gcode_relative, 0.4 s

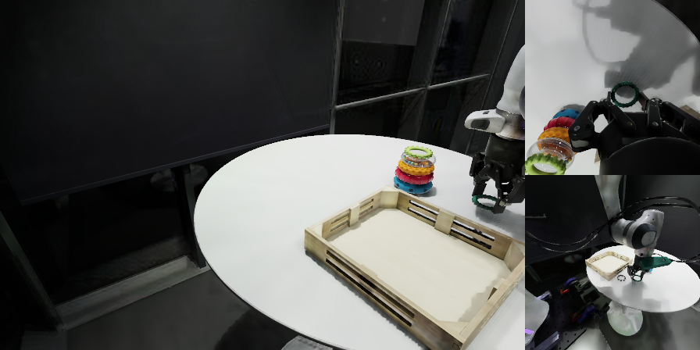R 515 -162 36, 1 0 -100, -88 47 -1, 63. Camera 280 560 436, 77 -42 -47, -50 -86 -5

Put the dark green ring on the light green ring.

G91 G1 X83.9 Y8.9 Z61.2 A-0.4 B-0.3 C4.7 S23.4
